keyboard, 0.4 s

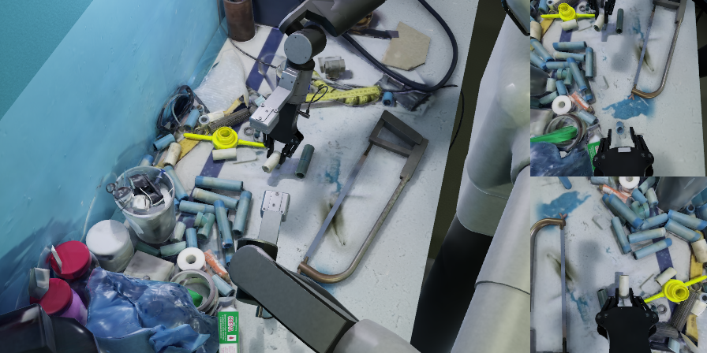R 21 1046 821, -20 93 -32, -85 1 53, 22. L 1 1026 477, 6 96 28, 98 -1 -18, 43. Camera 1090, 0 81 59, 100 0 0

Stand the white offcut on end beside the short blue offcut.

R> a4 r35 s33 k7 q3 j3 x10 L> a3 r32 w41 i8 e1 l2
